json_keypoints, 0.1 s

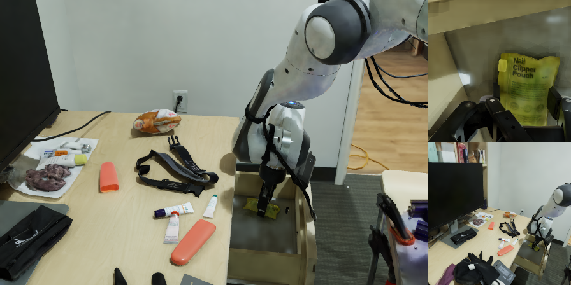R 394 -466 -198, 13 -1 -99, 13 99 0, 53. Camera 315 563 631, 18 -84 -51, -98 -21 0
{"arm": {"points": [378.2, -464.5, -79.2, 389.7, -502.2, -198.2, 399.0, -430.3, -197.9]}}

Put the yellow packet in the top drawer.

{"arm": {"points": [378.1, -464.3, -77.2, 391.9, -482.6, -196.1, 396.1, -450.0, -196.1]}}
